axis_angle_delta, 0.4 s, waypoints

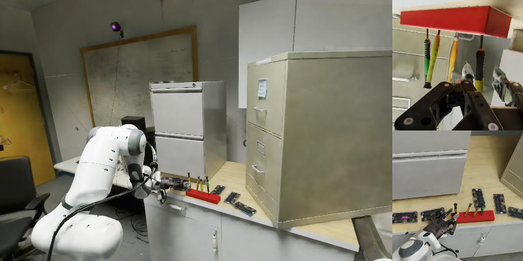R 687 127 71, 73 -67 -14, 66 74 -11, 34. Camera -193 -564 669, 80 56 -23, 57 -82 -4

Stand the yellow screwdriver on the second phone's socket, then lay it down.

position: -0.2 -0.1 0.0; rotation: -0.36 0.59 -0.72 0.6; gripper: 0.0
